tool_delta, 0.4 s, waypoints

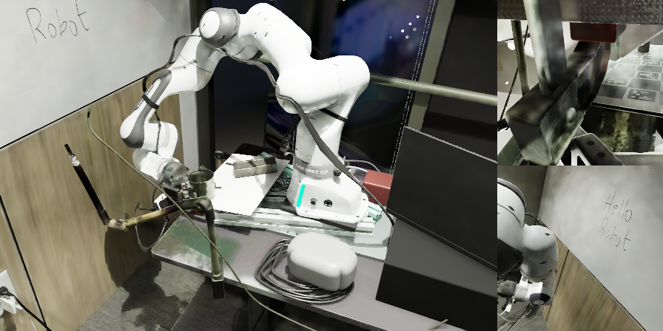R -122 708 953, 67 -14 -73, 73 -5 68, 63. Camera 790, 0 55 84, 100 0 0

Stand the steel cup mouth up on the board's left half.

R504500501498499498460
